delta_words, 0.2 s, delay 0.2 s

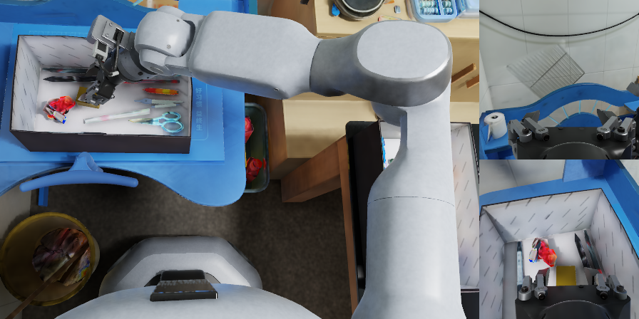R -211 825 325, -60 80 5, 16 6 99, 56. L -334 579 249, 23 26 94, 97 0 -24, 90. Camera 906, 13 97 21, 99 -13 0

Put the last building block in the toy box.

R down 11 tipaway 0 close 1
